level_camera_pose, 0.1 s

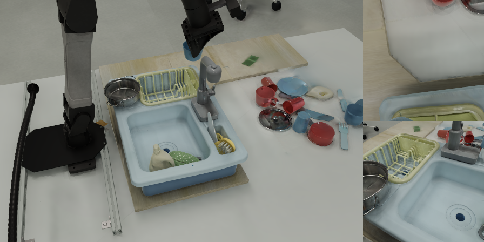R 32 513 820, 30 95 13, 16 9 -98, 3. Camera 701, 0 68 73, 100 0 0
R508628455530595513516509402003

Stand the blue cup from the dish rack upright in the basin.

R508628455529595513516508402000
